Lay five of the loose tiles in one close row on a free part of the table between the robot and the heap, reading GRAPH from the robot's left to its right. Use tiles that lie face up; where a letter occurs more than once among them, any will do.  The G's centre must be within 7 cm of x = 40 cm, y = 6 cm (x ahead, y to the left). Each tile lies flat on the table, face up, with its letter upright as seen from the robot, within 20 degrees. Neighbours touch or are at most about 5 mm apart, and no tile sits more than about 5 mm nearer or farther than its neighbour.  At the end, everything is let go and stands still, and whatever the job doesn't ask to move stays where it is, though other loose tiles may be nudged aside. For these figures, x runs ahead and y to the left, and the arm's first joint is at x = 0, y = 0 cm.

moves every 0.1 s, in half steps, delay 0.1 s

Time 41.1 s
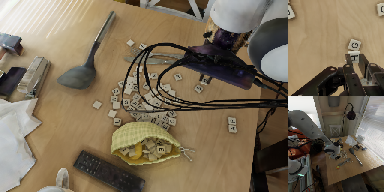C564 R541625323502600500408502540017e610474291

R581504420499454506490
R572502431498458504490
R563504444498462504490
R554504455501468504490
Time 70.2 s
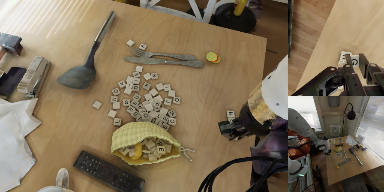C564 R553627284501600501401501490017e619469285

R510518476498530501490
R507522483500518500490
R505524487500510500490
R503526491500508500490
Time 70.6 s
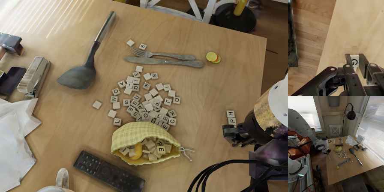C564 R555628281500600500400500504017e619469283

R502526492
R500522493
R497516492
R497512492
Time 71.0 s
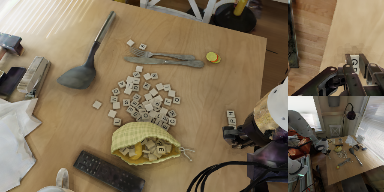C564 R556631281500600501400500505017e617470282

R495508493
R494514492
R494520492
R495520493
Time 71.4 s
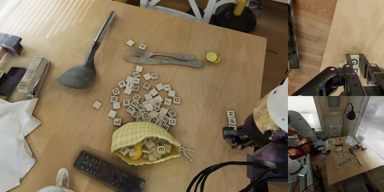C564 R556631280500600500400500506017e617471282

R495516496
R494512499
R492508498
R492506498
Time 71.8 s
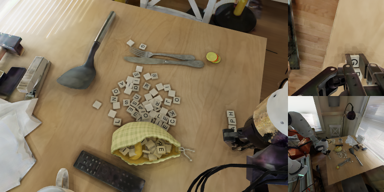C564 R556633280500600501400500507017e616471281

R492506498
R490506500
R491504501
R494504502
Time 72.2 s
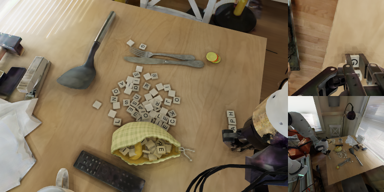C564 R556633279500600500400500508017e615472281

R497502502
hold
hold
hold
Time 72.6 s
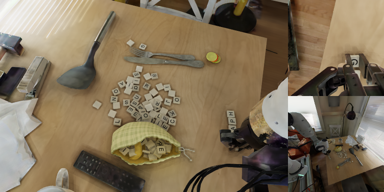C564 R555634280500600500400500507017e614472281

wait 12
R502498506
R502498513
R502498513
R502498511
R502498506
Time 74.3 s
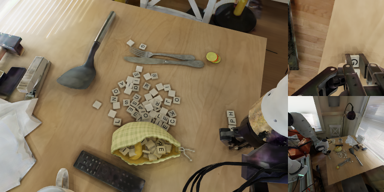C564 R555634281500600500400500507017e614472282

R502498503
R503498501
R503498501
R503498501500498500514
R503498501500500500513
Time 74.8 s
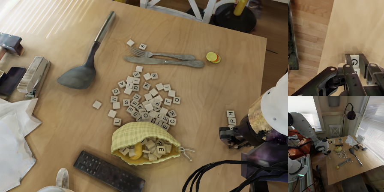C564 R555634281500600500400500507017e614472282

R503498501500500500513
R503498501500500500506
R503498501
R503498501
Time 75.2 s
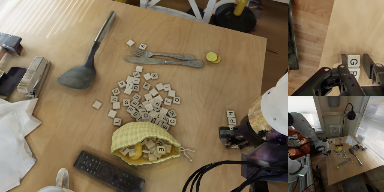C564 R555634281500600500400500506031e614472282

hold
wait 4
R499488503
R499476503
R500452510500500500540
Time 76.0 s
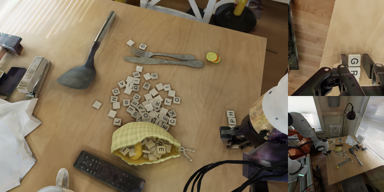C564 R555633281500600500400500507031e615472282

R503432515500500500540
R507416527502500499540
R510408532502500499540
R512406543500502500536
